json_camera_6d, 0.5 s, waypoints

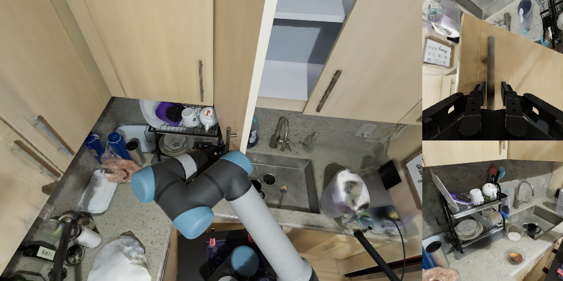R 42 34 693, 67 -23 70, -67 -59 45, 25. Camera 1300, 0 -60 -80
{"arm": {"position": [0.042, 0.034, 0.693], "rotation": [-0.313, 0.771, 0.555, -0.670, -0.593, 0.446], "gripper": 0.025}}

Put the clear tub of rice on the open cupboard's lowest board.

{"arm": {"position": [0.015, 0.042, 0.653], "rotation": [-0.261, 0.843, 0.471, -0.832, -0.443, 0.333], "gripper": 0.025}}
